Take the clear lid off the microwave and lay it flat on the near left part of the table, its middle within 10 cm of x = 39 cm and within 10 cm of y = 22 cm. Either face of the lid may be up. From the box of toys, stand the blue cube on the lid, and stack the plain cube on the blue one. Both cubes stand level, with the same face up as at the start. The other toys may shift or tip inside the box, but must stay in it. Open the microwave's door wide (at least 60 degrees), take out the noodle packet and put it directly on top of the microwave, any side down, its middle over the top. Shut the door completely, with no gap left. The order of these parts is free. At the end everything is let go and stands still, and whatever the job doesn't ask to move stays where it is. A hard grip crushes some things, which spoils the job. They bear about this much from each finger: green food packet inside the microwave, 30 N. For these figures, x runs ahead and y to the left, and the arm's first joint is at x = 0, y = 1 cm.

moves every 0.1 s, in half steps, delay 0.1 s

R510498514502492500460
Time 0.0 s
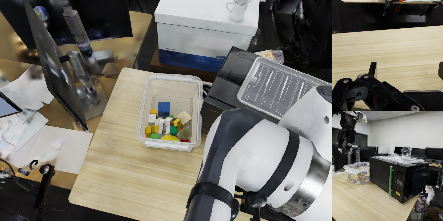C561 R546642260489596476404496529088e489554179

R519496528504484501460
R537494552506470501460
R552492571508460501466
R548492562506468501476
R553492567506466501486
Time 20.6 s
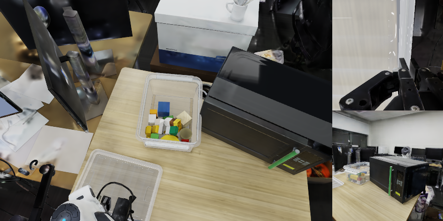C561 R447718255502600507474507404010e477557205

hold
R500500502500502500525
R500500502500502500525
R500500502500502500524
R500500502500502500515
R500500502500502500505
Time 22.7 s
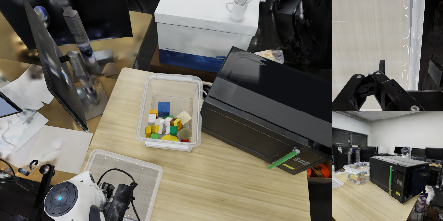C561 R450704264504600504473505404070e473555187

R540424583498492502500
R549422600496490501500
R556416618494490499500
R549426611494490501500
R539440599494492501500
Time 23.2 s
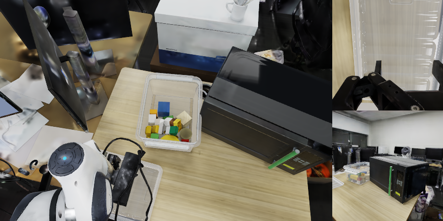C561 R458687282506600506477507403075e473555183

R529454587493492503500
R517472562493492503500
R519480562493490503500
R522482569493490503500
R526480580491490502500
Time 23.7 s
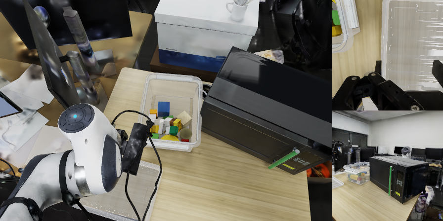C561 R464677297507600505479506402075e476555191

R522486567493492505500
R521494573493492505500
R524500578491490502500
R525502586491488502500
R519504573493490505500
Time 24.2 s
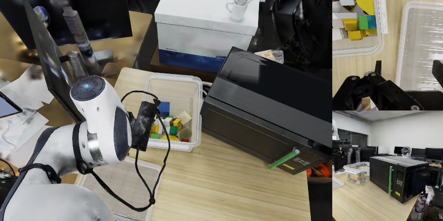C561 R470673310509600503482505402075e481556202

R519512577493492505500
R520518581491490504500
R522520589491490502500
R517520576493492503500
R516524578493492505500
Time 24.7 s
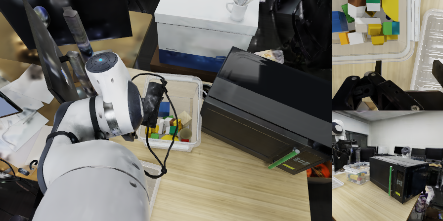C561 R476673324510599502486503401075e488559215

R518524581491492502500
R520524589491490502500
R513524576493492503500
R510528579493490503500
R512530581491488502500
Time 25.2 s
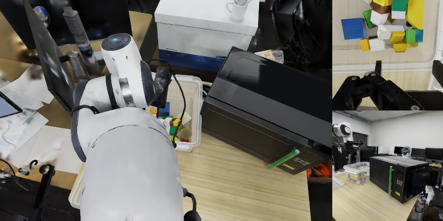C561 R482674338511599500487502401075e494566228

R514528590491488502500
R508528577491488502500
R510540579493488503500
R510552579493488503500
R512558579493488503500
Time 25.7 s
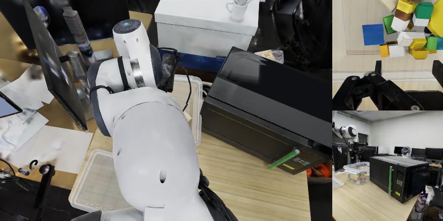C561 R488676352512599499490500401075e498575239

R511574575493488503500
R508586567493488503500
R501578549493490503500
R495578536493490503500
R493570527496492501500
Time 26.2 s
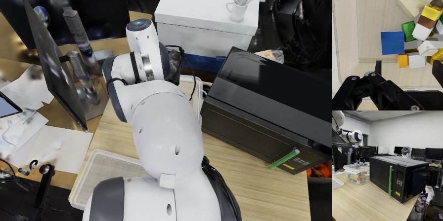C561 R493686363512599497492498400075e500586250

R492564521496492501500
R491560517498490502500
R487548514498490502500
R485544514498490502500
R485542514500490502500
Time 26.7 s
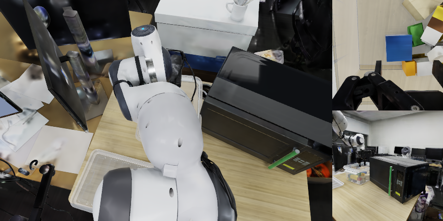C561 R495694365512599495492496400075e500592254

R486540512500492502500
R486542512500492502500
R486542512500492502500
R485544514502490502500
R483540513502490502500
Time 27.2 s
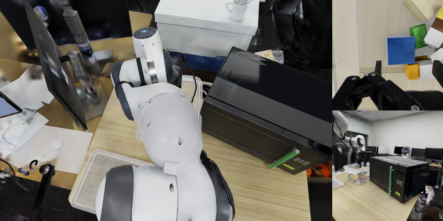C561 R495697365512599495491496400075e500594255

R484534511502490502500
R482528511502490502500
R482524509502490502500
R482522509502490502500
R482522509502490502500
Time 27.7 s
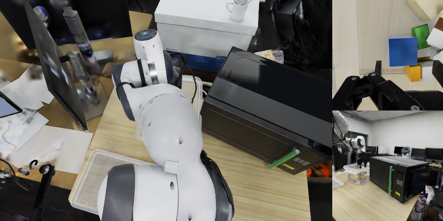C561 R495699366512599495492496400075e500595256

R484522507500492502500
R487516504
R493508503
hold
hold
